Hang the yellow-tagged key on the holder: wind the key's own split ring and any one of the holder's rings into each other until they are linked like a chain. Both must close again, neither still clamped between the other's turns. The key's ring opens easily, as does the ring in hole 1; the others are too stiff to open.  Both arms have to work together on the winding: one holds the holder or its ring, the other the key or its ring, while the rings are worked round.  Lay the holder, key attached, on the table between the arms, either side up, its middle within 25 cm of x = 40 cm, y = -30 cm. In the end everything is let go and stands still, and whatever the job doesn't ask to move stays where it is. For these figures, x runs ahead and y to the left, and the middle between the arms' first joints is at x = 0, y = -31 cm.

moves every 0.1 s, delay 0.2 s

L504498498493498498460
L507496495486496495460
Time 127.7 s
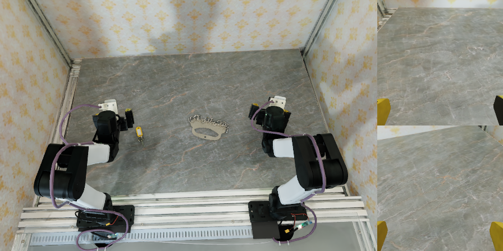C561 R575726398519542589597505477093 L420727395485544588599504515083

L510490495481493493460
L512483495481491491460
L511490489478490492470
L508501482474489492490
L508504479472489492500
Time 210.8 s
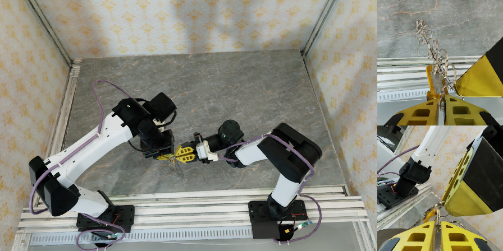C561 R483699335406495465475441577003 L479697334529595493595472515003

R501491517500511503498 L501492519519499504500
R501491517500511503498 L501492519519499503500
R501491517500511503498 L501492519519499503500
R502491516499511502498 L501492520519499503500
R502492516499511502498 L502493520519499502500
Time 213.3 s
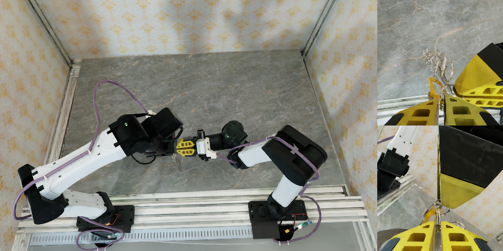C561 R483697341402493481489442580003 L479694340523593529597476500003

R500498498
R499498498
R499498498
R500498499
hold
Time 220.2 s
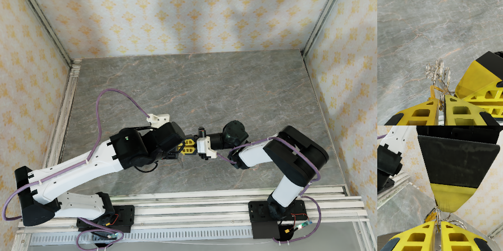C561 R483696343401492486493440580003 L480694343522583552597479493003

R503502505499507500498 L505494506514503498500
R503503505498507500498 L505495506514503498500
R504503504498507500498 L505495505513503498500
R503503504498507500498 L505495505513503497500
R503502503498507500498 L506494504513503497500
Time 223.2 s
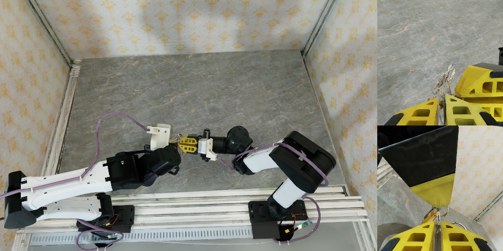C561 R486696345400491503507442581003 L482693345530558576595481476003

hold
hold
hold
hold
hold
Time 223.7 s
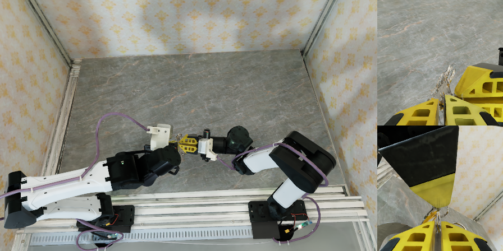C561 R486696345400491503507442581003 L482693345530558576595481476003

hold
hold
hold
hold
hold
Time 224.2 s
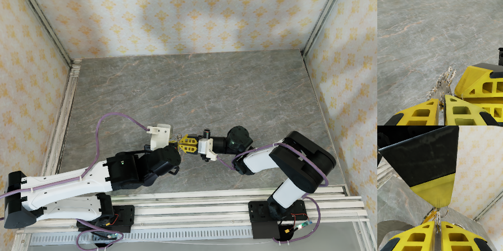C561 R486696345400491503507442581003 L482693345530558576595481476003

hold
hold
hold
hold
hold
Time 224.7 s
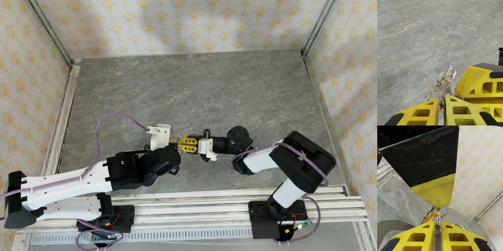C561 R486696345400491503507442581003 L482693345530558576595481476003

hold
hold
hold
hold
hold
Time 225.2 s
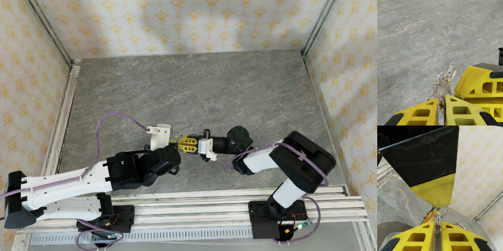C561 R486696345400491503507442581003 L482693345530558576595481476003

hold
hold
hold
hold
hold
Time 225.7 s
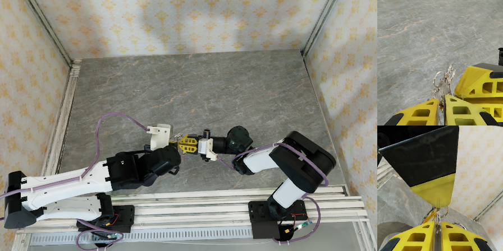C561 R486696345400491503507442581003 L482693345530558576595481476003

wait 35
R500501500496500499498 L503501498496503498500
R500502501492499498498 L506503497492507497500
R500502501490499498498 L507502496490509496500
R501500502489499498498 L508500496490509495500
R501496502490499499498 L508497496491509494500
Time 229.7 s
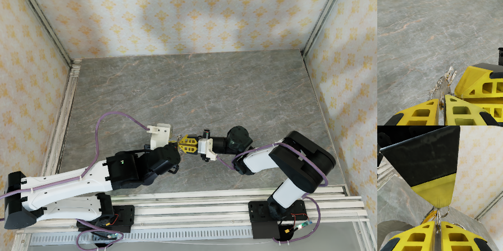C561 R486697345400493502506445583003 L482695345533561572595479475003

R501494502490500499498 L508495497491509494500
R501492503490500500498 L508493498491509493500
R501489503491500501498 L508491498492509492500
R501487504491500501498 L508489498493509492500
R501485504492500502498 L508487499493509492500
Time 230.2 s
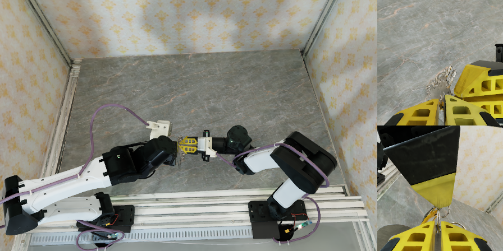C561 R486699345400497502503454589003 L482697345538567564592473473003

R501484505492501502498 L508486499494508491500
R501483505493501502498 L508486500494508491500
R501482506493501502498 L508484500494508491500
R501480506494501502498 L508483501495507491500
R501480506494501503498 L508482501495507491500
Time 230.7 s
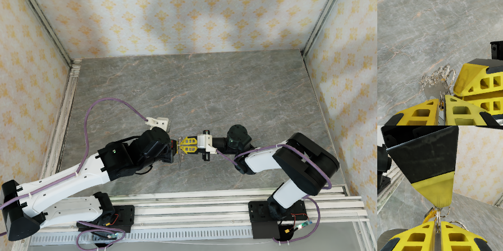C561 R486700345400499502502464593003 L482698346545571554589465472003

R501481506493501503498 L508483500495507491500
R501482506493501503498 L507484500495507491500
R501482506493501502498 L508484500494508491500
R501481506493501502498 L508483500495508490500
R501481505493500502498 L508483500495507490500
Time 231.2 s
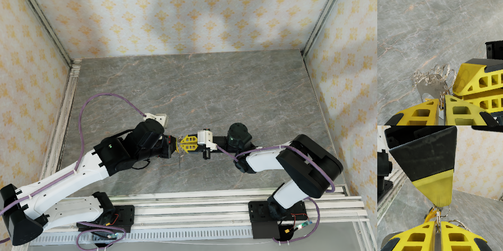C561 R487699346400500502502473596003 L482697347552571547586456472003

R501482505495500502498 L507485502496506492500
R501481505497501503498 L505485504497504493500
R501480505498501503498 L504485506499503494500
R501481505499501503498 L505487505500503496500
R501483505500501503498 L505488504501503497500
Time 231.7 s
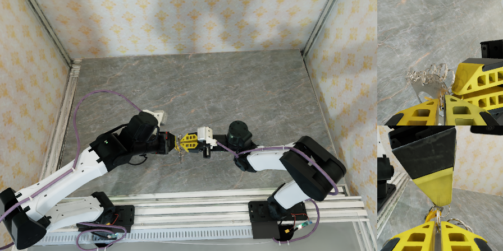C561 R487698347400501502502479598003 L482695347558570541582449473003

R500483504500501503498 L505488504501502497500
R500483503501501503498 L505488504501502497500
R500483504501501503498 L505488504501502497500
R501483505501501503498 L505488504501502497500
R500485503501501503498 L504490503501502498500
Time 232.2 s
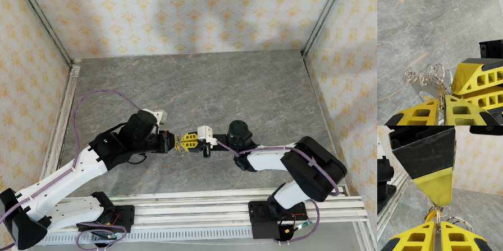C561 R487697347400500503503480598003 L482694348558570541581448473003

R500490501 L503495500
R499494499 L502500499
R499496499 L502501499
R499496500 L502501499
R499495500
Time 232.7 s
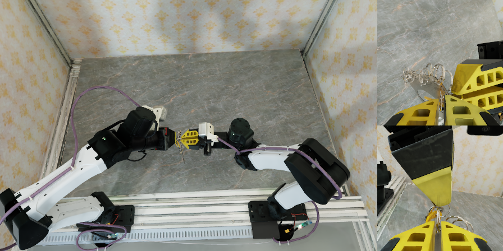C561 R487695348400499504504481598003 L483692349559569542580448472003

R499495500
R499495500
R499495500
R499496500
R500497500
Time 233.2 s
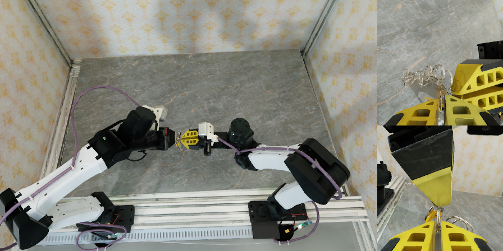C561 R487694348400499504504481598003 L483692349559569541580448472003

R500498500
R500498500
R500498500
R500498500
R500498499
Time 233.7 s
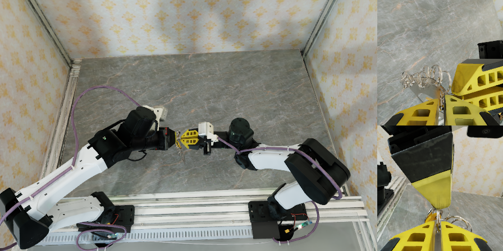C561 R487694348400499504504481598003 L483692349560569541580448472003

R500498500
R500498500
R500498500
R500498500
R500498500
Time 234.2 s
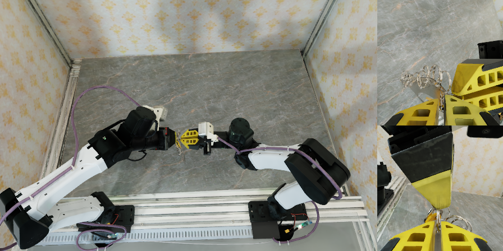C561 R487694348400499504504481598003 L483692349560569541580448472003

hold
hold
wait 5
R500499500498500500498 L503499497498503496500
R500500500496500500498 L505497495496506493500
R500500500494500500498 L506497495495507492500
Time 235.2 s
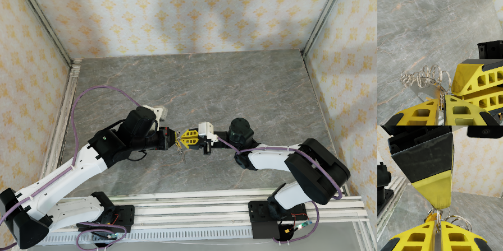C561 R487694348400499504504480598003 L483692349560569541580447472003

R500500500493500499498 L506498495495508491500
R500501500492500498498 L506499495496508491500
R500502500491500498498 L506499495496508491500
R500504501490500497498 L506501496497508492500
R500506500489500497498 L506502496497507492500
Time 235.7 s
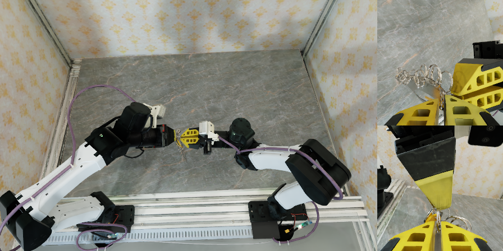C561 R487692348400497504505482598003 L483691349568565534573437473003

R500506501488500496498 L506502496497507492500
R499507501488500496498 L505502496497507492500
R499507500487499496498 L505502497497507492500
R499508501487499495498 L505503496497507492500
R499509501487499495498 L505503496497507492500
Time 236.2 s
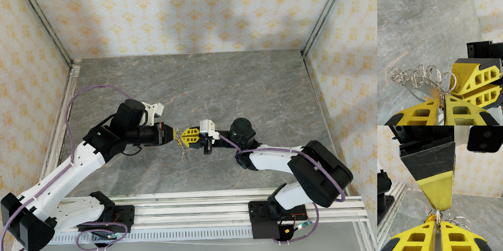C561 R488691348400496505506486599003 L483690350574561529567430474003

R499509501487499495498 L505503497497507492500
R499509501487500495498 L505503497497506493500
R499510501486500495498 L505503497497506493500
R499510501487500495498 L503506499497504494500
R499510501488499495498 L501510500496503496500
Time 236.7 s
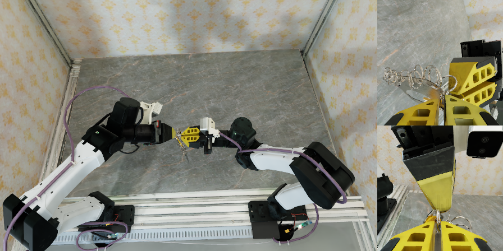C561 R488690348400496506506491599003 L484689350580555523559424474003

R499510501489499495498 L500511500497502497500
R499510501490499495498 L501510499497502499500
R499510501490499495498 L501509499
R499510501491499495498 L501509499
R499510501491499495498 L500508499
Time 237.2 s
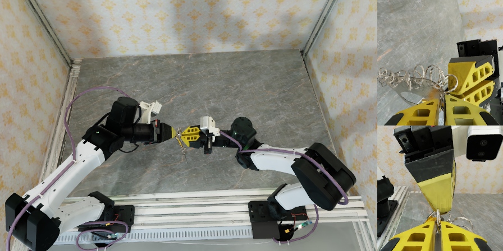C561 R488690349400497506506495600003 L484690350583551521555421474003

R499510501492499495498 L500508499
R499510500492499495498 L500508499
R499510500493499496498 L500508499
R500509499495499497498 L500507499
R500507499496499498498 L500505499
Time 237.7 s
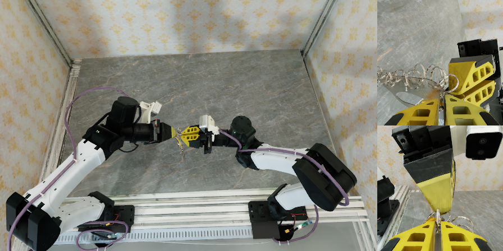C561 R488691349400499506506499600003 L484691350583552520555421475003

R500507499496499498498 L500504498
R500507499497499498498 L500504498
R500506499497499498498 L500504498
R499506499498499498498 L500504498
R500505499 L500503499
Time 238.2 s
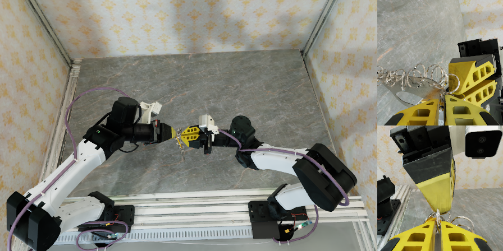C561 R488691349400500506506500600003 L484691350583552520555421475003

R500504500
R500503500
R500502500
hold
R500502500
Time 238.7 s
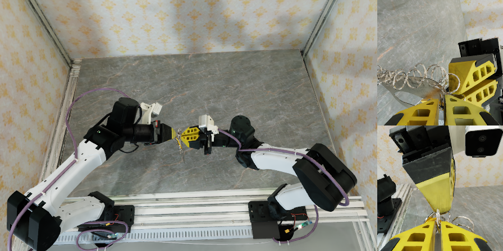C561 R488692349400501506506502600003 L484692350583552520556420476003

hold
R499502500
R499502500
hold
hold
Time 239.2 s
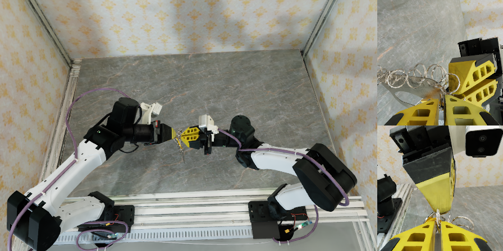C561 R488692349400501505505502600003 L484692350583552519555420475003

hold
hold
hold
hold
hold
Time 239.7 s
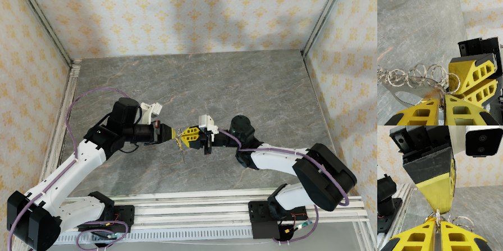C561 R488692349400501505505502600003 L484692350583552519555421475003

hold
hold
hold
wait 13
L500500500500499500514
L500500500500499500509
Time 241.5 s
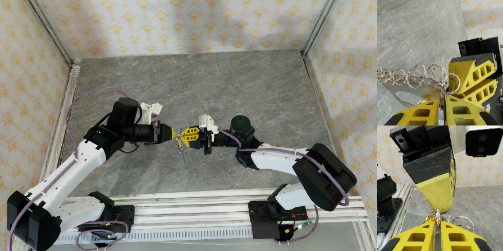C561 R488692349400501505505502600003 L484692350583552519556421475003

L501498499
L502495498
L502496498
L502496498
L502496498
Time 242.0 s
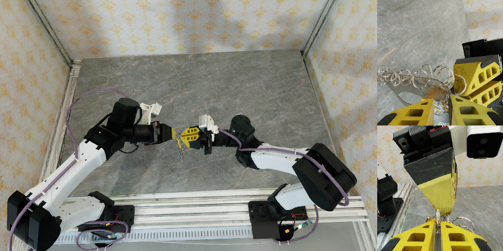C561 R488692349400501505505502600003 L483693351582553521557421476012

L502496498
L502496498
L502496498
L502496498
L502496498
L502496498
L502496498
L502496498
L502496498
L502496498
L502496498
L502496498
L502496498
L500498497
L497500497499502499500
L496499496
L495498494
L494496494
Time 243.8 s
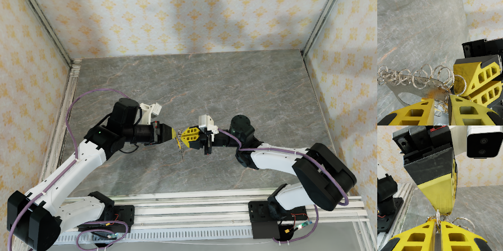C561 R488692348400501504504502600003 L483693351582553520557421476011

L493494494
R501501502 L492494491500503499500
R501501503 L491494488500505500500
R502501504 L491495489498507500500
R503501504 L492495491496509501500
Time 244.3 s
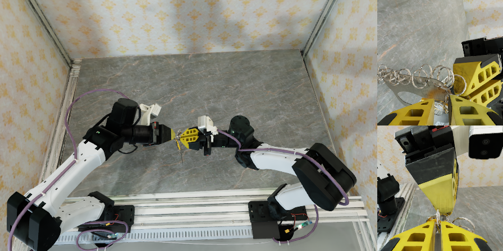C561 R487692347400501503503502600003 L482693349583553519556421475011

R503500505 L493495492495510502500
R503500504 L494497495494510504500
R503500504 L490505496492509507500
R502500503 L488508496490508508500
R502500502 L488508495490508508500
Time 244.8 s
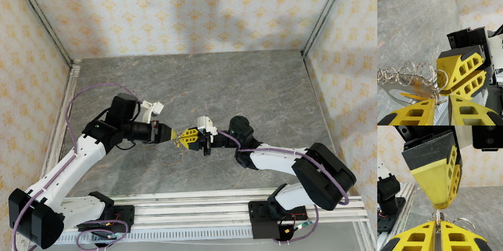C561 R487692347400501503503502600003 L484689348585552507551420468011

R502500502 L487508494490508508500
R501500502 L487508493490508508500
R501500502 L486508493489508508500
L486507493489508508500
L485507493488508508500
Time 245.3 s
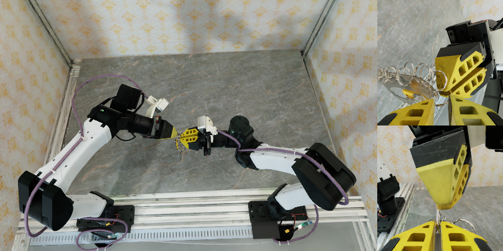C561 R487692348400501503503502600003 L484689349583555494550421465011

L485506491488508508500
L485506490488508508500
L485505489487508508500
L485504490487508508500
L484503490487508508500
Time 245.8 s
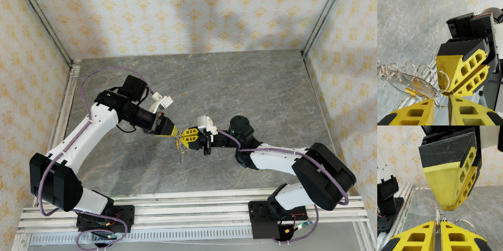C561 R487692348400501504504502600003 L484689350580558482549421462011

L484503489486508509500
L483502488486508509500
L483501488485508509500
L484502490486506508500
L486502492487503507500
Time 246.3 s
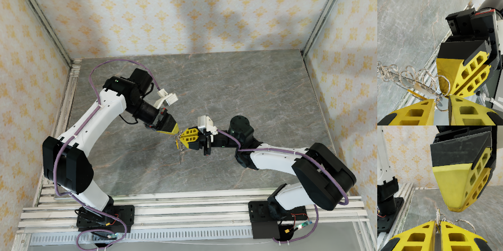C561 R487692348400501504504502600003 L485689352574560471547422458011

L486502494488502507500
L487501496489501507500
L487501495489500507500
L486503491489499507500
L486504488489499507500
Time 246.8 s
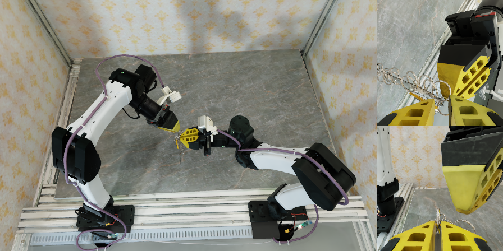C561 R487692348400501504504502600003 L486690354572560466545422457011

L487505486489499507500
L488506484488499507500
L487506485488499507500
L487506486488498507500
L487505486489498507500
L487505486489498507500
L487504487489498507500
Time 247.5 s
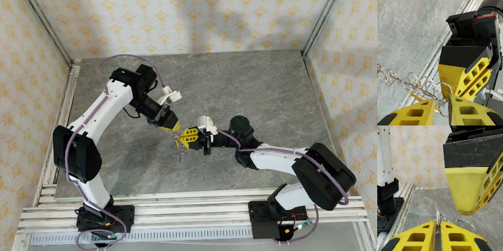C561 R487692348400501504504502600003 L486690354572560466545421458011

L487503487489498507500
L487503487490499507500
L489502487490499506500
L490502489491499506500
L492502492493499505500
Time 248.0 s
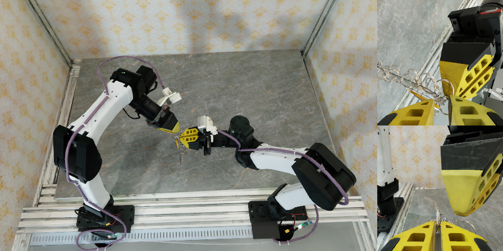C561 R487692348400501504504502600003 L485691352571560463547421461011

L493502495495499504500
L495501497497499502500
L497501499
hold
hold
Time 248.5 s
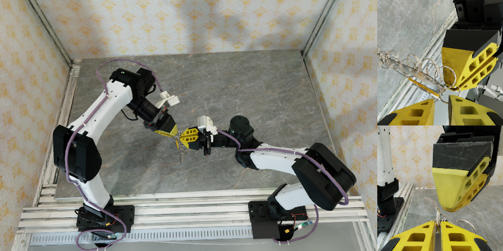C561 R487692348400501504504502600003 L483691350569560460550420466011

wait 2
R500500498500498500498 L501498502501501497500
R500500496500496500498 L502497502502501493500
R500500496500495500498 L502497502502501491500
R500500496500494500498 L502497501502501489500
R500500496500493500498 L504494501504501487500
R499500496500492500498 L504493502505501485500
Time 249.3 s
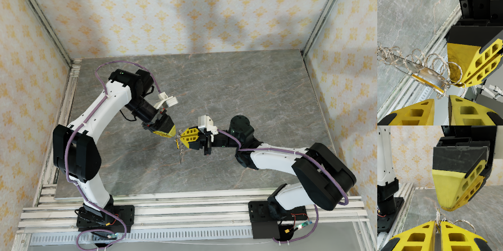C561 R488692348400501503503502600003 L482692350570559460549419468011

R498500497500491500498 L505491502506501484500
R497500497500491500498 L505490502507500483500
R496499498500491500498 L505489502508500483500
R496498498500491500498 L504488501508500483500
R496498499500492500498 L504487502509500483500
